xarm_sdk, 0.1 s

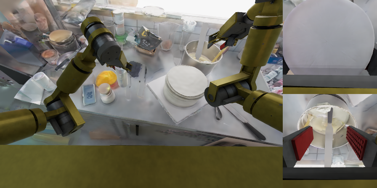R 596 -388 328, 46 -6 -89, 14 99 0, 55. L 540 95 205, 43 -9 -90, -22 -98 0, 65. Base. Head 0 57. Camera 60 0 707, 54 -2 -84, 0 -100 3
right.set_servo_cartesian([595.6, -387.8, 328.2, 179.7, 27.4, 172.1])
right.set_gripper_position(566)
left.set_servo_cartesian([539.5, 95.4, 205.2, -179.9, -26.0, -12.7])
left.set_gripper_position(666)
base.move(0.0, 0.0, 0.0)
head.move(0.0, 57.2)

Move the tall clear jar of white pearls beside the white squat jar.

right.set_servo_cartesian([595.5, -388.0, 328.3, 179.7, 27.4, 172.0])
right.set_gripper_position(564)
left.set_servo_cartesian([489.4, 83.7, 185.3, -179.6, -25.6, -12.7])
left.set_gripper_position(251)
